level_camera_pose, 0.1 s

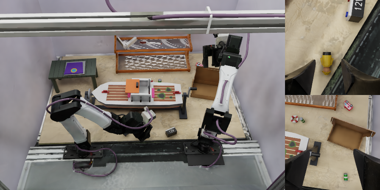R 338 809 930, -15 52 84, 98 0 18, 87. L 17 1128 728, 66 61 44, 56 -1 -83, 50. Camera 1172, 0 75 66, 100 0 0
R584702482485552584598500518087 L504782432566561544556499417050

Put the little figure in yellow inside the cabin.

R584702482484552584598500518087 L502787432565562544556500417050
